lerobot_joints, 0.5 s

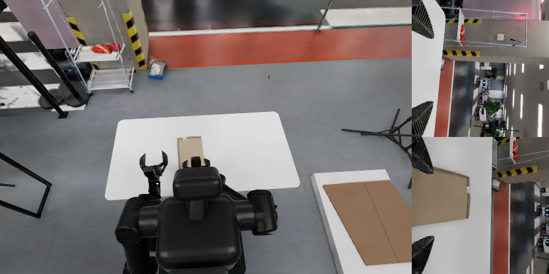R joints -11 -20 54 -127 -49 34 -74, 414 8 143, 87 4 -50, 5 -100 1, 93. L joints 27 3 -1 -121 5 0 8, 465 252 175, 99 11 -3, 11 -99 5, 93. Camera -161 -17 1284, 53 -3 -84, -5 -100 0
{"right_j1.pos": -10.6, "right_j2.pos": -20.5, "right_j3.pos": 53.9, "right_j4.pos": -127.4, "right_j5.pos": -49.1, "right_j6.pos": 34.1, "right_j7.pos": -74.2, "right_grip.pos": 100, "left_j1.pos": 26.6, "left_j2.pos": 3.1, "left_j3.pos": -1.2, "left_j4.pos": -121.3, "left_j5.pos": 4.8, "left_j6.pos": 0.4, "left_j7.pos": 8.3, "left_grip.pos": 100}

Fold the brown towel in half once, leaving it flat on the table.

{"right_j1.pos": -8.5, "right_j2.pos": -21.4, "right_j3.pos": 51.0, "right_j4.pos": -129.7, "right_j5.pos": -48.8, "right_j6.pos": 36.2, "right_j7.pos": -72.7, "right_grip.pos": 100, "left_j1.pos": 26.6, "left_j2.pos": 3.1, "left_j3.pos": -1.2, "left_j4.pos": -121.3, "left_j5.pos": 4.8, "left_j6.pos": 0.4, "left_j7.pos": 8.3, "left_grip.pos": 100}
